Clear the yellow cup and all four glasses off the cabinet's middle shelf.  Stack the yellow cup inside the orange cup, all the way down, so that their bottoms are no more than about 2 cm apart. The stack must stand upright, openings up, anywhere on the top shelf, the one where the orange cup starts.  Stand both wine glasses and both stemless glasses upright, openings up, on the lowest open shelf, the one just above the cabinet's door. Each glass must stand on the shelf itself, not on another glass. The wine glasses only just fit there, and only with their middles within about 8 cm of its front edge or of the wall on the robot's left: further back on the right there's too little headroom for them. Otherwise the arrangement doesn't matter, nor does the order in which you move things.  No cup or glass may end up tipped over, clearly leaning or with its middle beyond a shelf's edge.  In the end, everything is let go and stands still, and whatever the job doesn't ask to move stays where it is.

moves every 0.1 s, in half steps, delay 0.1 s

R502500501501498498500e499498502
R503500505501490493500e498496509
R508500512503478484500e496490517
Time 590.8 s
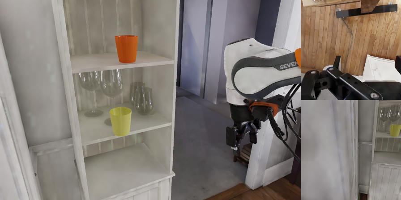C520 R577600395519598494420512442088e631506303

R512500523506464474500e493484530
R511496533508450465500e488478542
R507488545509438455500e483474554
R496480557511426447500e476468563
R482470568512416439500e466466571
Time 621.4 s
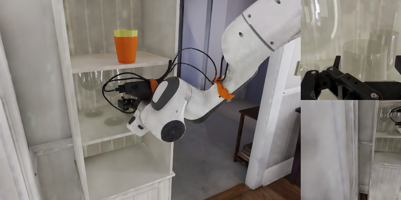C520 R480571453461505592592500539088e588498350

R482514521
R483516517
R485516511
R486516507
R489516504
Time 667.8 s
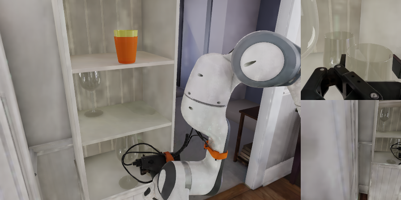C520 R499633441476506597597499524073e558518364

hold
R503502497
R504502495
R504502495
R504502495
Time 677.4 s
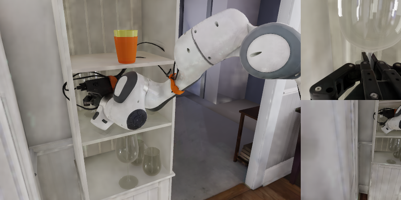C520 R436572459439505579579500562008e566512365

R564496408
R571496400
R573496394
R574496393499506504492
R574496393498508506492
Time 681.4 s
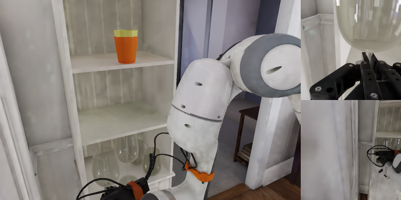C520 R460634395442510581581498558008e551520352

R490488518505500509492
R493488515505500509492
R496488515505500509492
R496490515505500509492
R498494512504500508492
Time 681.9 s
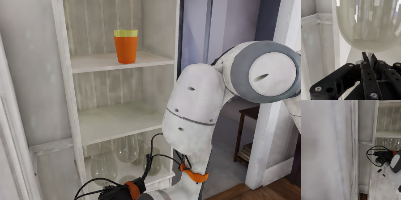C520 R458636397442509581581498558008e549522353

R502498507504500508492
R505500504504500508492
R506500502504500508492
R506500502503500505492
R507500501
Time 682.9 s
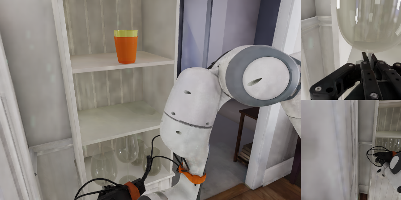C520 R457636398442506581581499558008e548524353

R506500500
R504500498
R504500498
R504500498
R504500498
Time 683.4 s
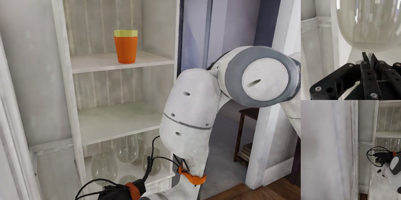C520 R458636398442505581581499558008e548524354

R504498498
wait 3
R500500503
R498502506
R490504518494500498492
R484506531493500496492
R477508546488500495492
R472508558485500493492
R469508562485500493492
R471508559486500491492
R473510551489500491492
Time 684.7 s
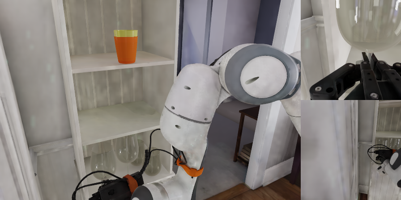C520 R455636407442510581581502558008e549523356

R477510533494500492492
R478508526495498493492
R478508520496498492492
R476508522498498493492
R477506525498498493492
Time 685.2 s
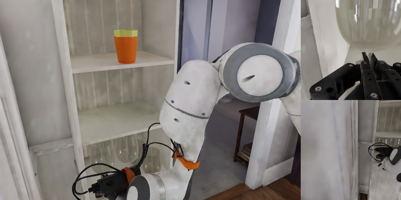C520 R454636411442512581582503558008e550523358

R478506523498498493492
R478506523498498493492
R476506522500500494492
R476506519501500493492
R477506515501498493492
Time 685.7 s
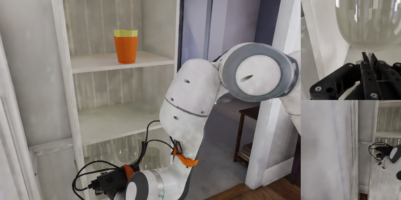C520 R453636413442513581582503558008e550523358

R480506512501498493492
R481506510500498494492
R481506510500498494492
R481506510500498494492
R482506509
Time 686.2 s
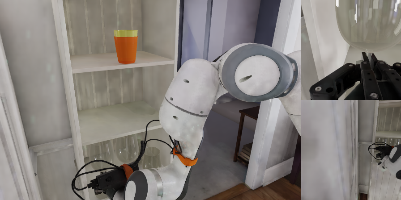C520 R452636414442513580581502558008e550523359

R488506505
R493506502
R497506497
R500506494
R502504494
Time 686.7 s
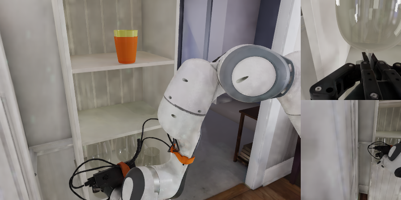C520 R450636415442514580581501558008e550524360

R502504494
R502504494
R504504495
R503504497
R503504497
R503504497
R504504498
R504502498500502500536
R504502498500502500536
R504498498500502500534
R500484506502502501525
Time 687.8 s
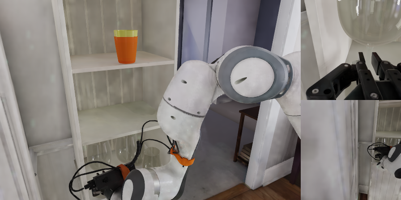C520 R451639413442516580581501559028e549525360

R504470501505502504516
R509464495505502504507
R527464471505502504500
R545462449505502504500
R543456458506504505500
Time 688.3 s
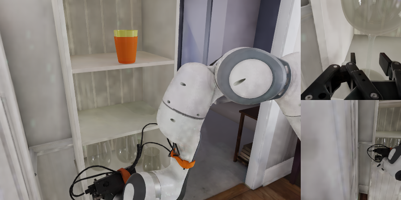C520 R452642409441518579580500560045e549525360

R552444450505506507512
R554434451505506509512
R554432454505506509509
R554430457505506509524
R550430466505506509524
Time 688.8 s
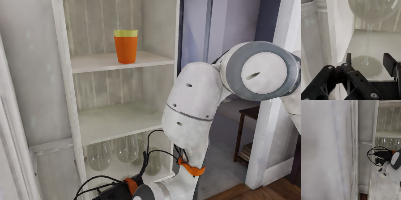C520 R459641398441518579580499560059e550522356

R544432472505506509521
R538434480504506511511
R534436487504506511500
R530440492504506511500
R525444498504506511500
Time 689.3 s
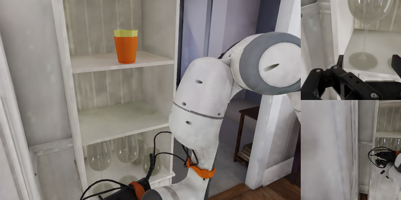C520 R464638393441519579580498560080e553518353

R523444498504506511509
R522444495504506511509
R524444494504506511506
R522444492504506511500
R520446498504506511500
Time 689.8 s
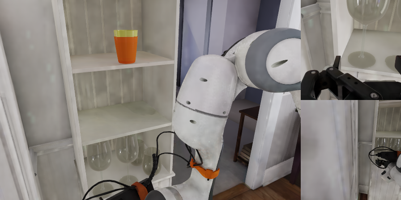C520 R465637390441519579580498560089e554517352

R516448503505506512500
R515450507505506512500
R514452509504506511500
R512458505504504508500
R507468504502502507500
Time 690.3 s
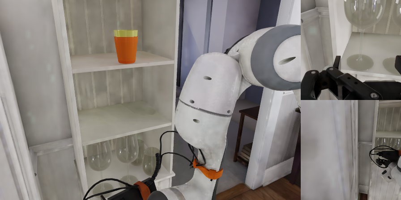C520 R467633391442516580581500558089e556515350

R505482504
R503496503
R500504503
R499508502
R497508500
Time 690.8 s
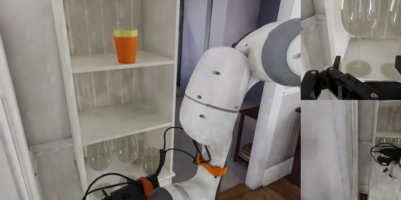C520 R468630391442514581581502558089e558513349

R496508499
R496508499
R496508499
R496508499
R494508500
R494506500
R494504500
R494500500
R494500500
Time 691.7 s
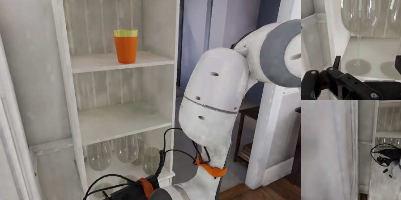C520 R468631391442514581582501558089e557514349

R497498500
hold
hold
hold
hold
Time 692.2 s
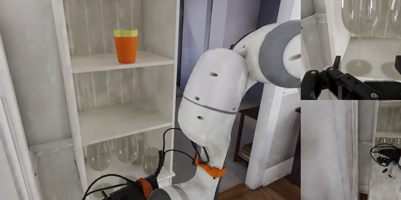C520 R467631391443514581582502558089e557514349

hold
hold
hold
hold
hold
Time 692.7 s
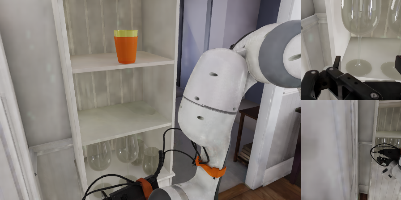C520 R467631391443514581582502558089e557514349

hold
hold
hold
hold
hold
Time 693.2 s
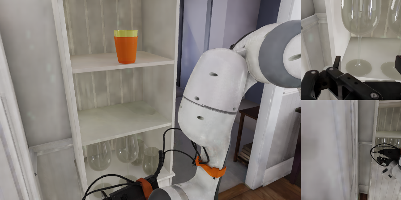C520 R467631391443514581582502558089e557514349

done
